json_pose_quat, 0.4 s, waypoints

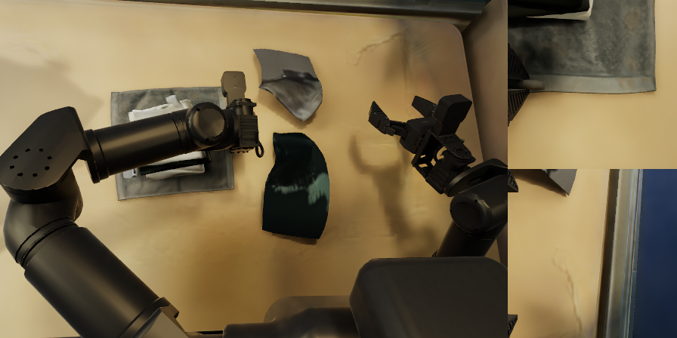R 483 -235 140, 81 13 -57, 15 -99 0, 108. L 421 170 19, 15 15 -98, 9 -99 -14, 9. Camera 159 193 846, 20 -11 -97, -2 -99 11
{"right": {"position": [0.483, -0.235, 0.140], "rotation": [0.037, -0.882, -0.067, -0.464], "gripper": 0.108}, "left": {"position": [0.421, 0.170, 0.019], "rotation": [0.074, -0.993, -0.039, -0.079], "gripper": 0.009}}

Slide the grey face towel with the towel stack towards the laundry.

{"right": {"position": [0.479, -0.224, 0.140], "rotation": [0.041, -0.894, -0.063, -0.442], "gripper": 0.094}, "left": {"position": [0.422, 0.169, 0.020], "rotation": [0.072, -0.994, -0.036, -0.080], "gripper": 0.028}}
